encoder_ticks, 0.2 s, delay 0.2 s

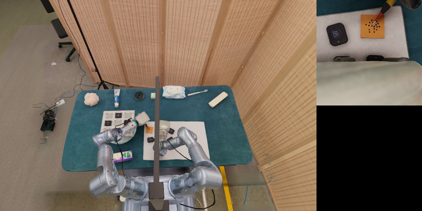R joints 87 -116 17 -71 16 81 -40, 432 -25 41, 8 46 -88, 99 -15 0, 52, tips -21 90 125, -35 130 145, -32 80 87, -47 77 77, -62 78 66. L joints -69 -101 20 -47 70 52 10, 505 97 45, 18 -1 -98, 53 -84 11, 12, tips -2 96 111, 17 113 139, 24 77 98, 36 78 78, 52 78 69. Camera -129 -8 1287, 53 -1 -85, -3 -100 -1
3040,725,2242,1240,2228,2971,1595,52,-21,90,125,-35,130,145,-32,80,87,-47,77,77,-62,78,66,1267,899,2274,1513,2842,2635,2158,12,-2,96,111,17,113,139,24,77,98,36,78,78,52,78,69

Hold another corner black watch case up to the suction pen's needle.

3052,725,2225,1268,2260,2954,1615,60,-21,90,124,-35,130,145,-32,80,87,-47,77,77,-62,78,66,1267,899,2274,1513,2842,2635,2158,0,-2,96,111,17,113,139,24,77,98,36,78,78,52,78,69
